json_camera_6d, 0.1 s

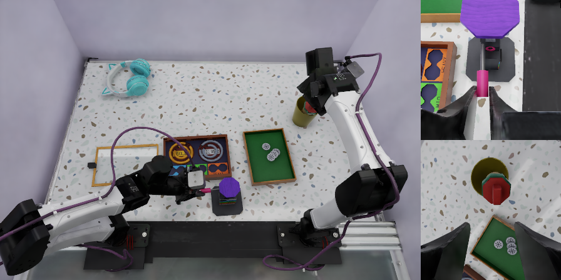R 327 -129 895, 43 -13 89, 60 78 -18, 60. L -25 159 896, 88 12 45, 11 89 -45, 14. Camera 964, 1 -48 -88
{"right": {"position": [0.327, -0.129, 0.895], "rotation": [0.676, -0.610, -0.413, 0.596, 0.782, -0.179], "gripper": 0.060}, "left": {"position": [-0.025, 0.159, 0.896], "rotation": [0.454, -0.444, -0.772, 0.111, 0.888, -0.446], "gripper": 0.014}}

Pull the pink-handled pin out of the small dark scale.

{"right": {"position": [0.327, -0.129, 0.895], "rotation": [0.676, -0.610, -0.413, 0.596, 0.783, -0.179], "gripper": 0.060}, "left": {"position": [-0.044, 0.177, 0.908], "rotation": [0.493, -0.452, -0.743, 0.087, 0.876, -0.474], "gripper": 0.000}}
